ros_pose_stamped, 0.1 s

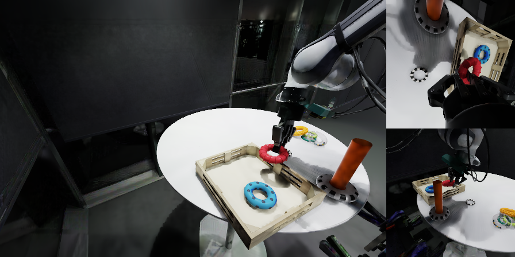R 534 60 96, -12 32 -94, -8 94 33, 28. Camera 285 553 445, 77 -42 -48, -50 -87 -4
pose: {position: {x: 0.5343, y: 0.0599, z: 0.0963}, orientation: {x: 0.048, y: -0.983, z: -0.168, w: 0.052}}
gripper: {position: 0.0281}

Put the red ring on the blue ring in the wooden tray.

pose: {position: {x: 0.5159, y: 0.0943, z: 0.0991}, orientation: {x: 0.064, y: -0.980, z: -0.186, w: 0.038}}
gripper: {position: 0.0002}
